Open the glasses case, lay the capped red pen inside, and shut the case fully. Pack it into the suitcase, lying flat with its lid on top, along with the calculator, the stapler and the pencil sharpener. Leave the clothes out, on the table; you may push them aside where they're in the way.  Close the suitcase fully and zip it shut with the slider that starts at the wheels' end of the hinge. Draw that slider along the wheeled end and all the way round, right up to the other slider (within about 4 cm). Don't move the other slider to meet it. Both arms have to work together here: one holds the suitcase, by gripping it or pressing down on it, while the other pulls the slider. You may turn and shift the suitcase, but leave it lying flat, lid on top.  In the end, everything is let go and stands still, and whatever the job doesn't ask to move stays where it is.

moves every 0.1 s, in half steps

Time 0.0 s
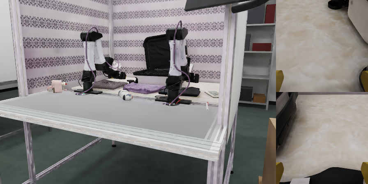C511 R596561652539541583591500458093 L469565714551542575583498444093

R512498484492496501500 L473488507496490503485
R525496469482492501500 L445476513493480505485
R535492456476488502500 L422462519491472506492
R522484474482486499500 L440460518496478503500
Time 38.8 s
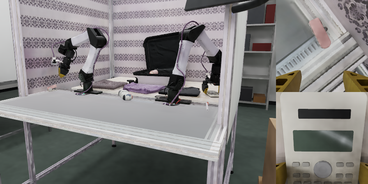C511 R625578612500596527600499503080 L365554648458590486454492588049

L455530495536460496500
L456528493536462498500
L461526494535468500500
L464522500531474501500
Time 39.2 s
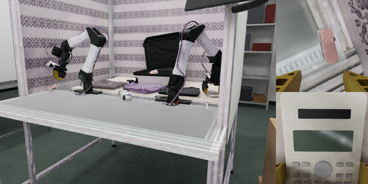C511 R625578612500596527600499503080 L360558643463592488435484574049

L471514511525484502500
L472512513521488503500
L475510508519490503500
L476512504518488501500
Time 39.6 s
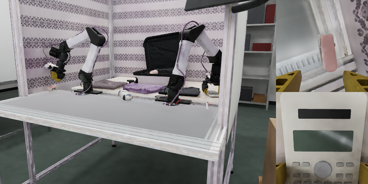C511 R625578612500596527600499503080 L358559641463592490429479567049

L476512504518488501500
L476512504518490501500
L476512504518490501500
L479512506516492501500
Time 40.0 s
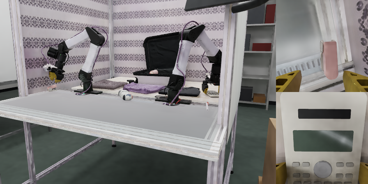C511 R625578612500596527600499503080 L357560639464593490424477561049

L482510511514496502500
L482508515512500502500
L485506517512502502500
L484506515511502502500
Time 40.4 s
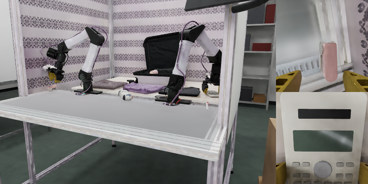C511 R625578612500596527600499503080 L356561639464593491423476559049

L486504514510502500500
L486504514510502500500
L488504512508502501500
L489498510507502503500
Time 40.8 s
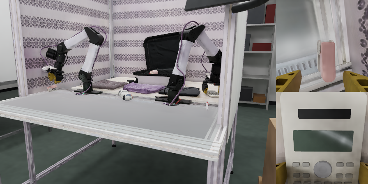C511 R625578612500596527600499503080 L355562640465593494423474558049

L493496505
L496498503
hold
hold
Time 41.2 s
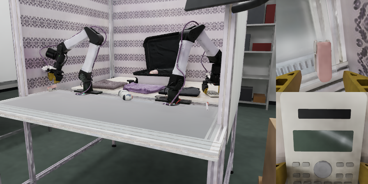C511 R625578612500596527600499503080 L355562641464593496423473558049

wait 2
L496512499
L489524498
L486536498
L485544496
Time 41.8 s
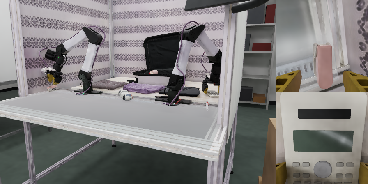C511 R625578612500596527600499503080 L354564640464593496423473558049

L488530498
L486524498
L486522500
L490526500
